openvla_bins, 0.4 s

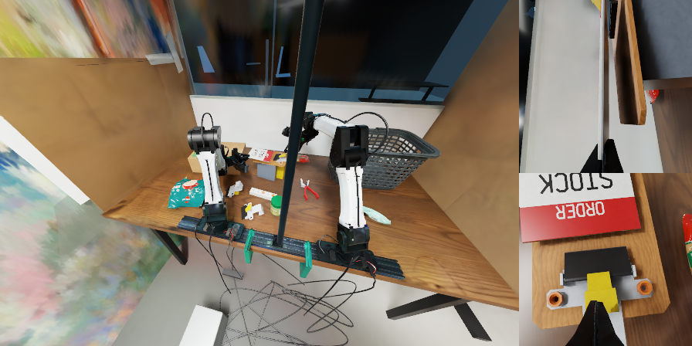R 154 -129 837, -59 42 69, 42 -58 70, 0. L -66 -99 867, 82 -30 49, -10 76 64, 3. Camera 621, 0 -78 -63

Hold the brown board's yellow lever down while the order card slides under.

129 138 139 125 131 127 0 132 127 134 129 131 128 0
